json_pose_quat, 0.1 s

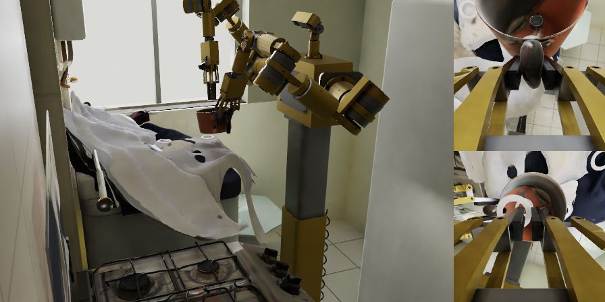R 359 -89 409, 3 22 -97, 17 -96 -21, 10. L 341 1 334, 8 -44 -90, -99 -17 0, 25. Camera 936 1678 854, -32 -88 -34, -94 34 0
{"right": {"position": [0.359, -0.089, 0.409], "rotation": [0.109, -0.990, -0.081, -0.024], "gripper": 0.010}, "left": {"position": [0.341, 0.001, 0.334], "rotation": [0.147, 0.745, -0.627, 0.175], "gripper": 0.025}}

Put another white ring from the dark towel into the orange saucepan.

{"right": {"position": [0.357, -0.076, 0.338], "rotation": [0.103, -0.991, -0.080, -0.022], "gripper": 0.000}, "left": {"gripper": 0.000}}
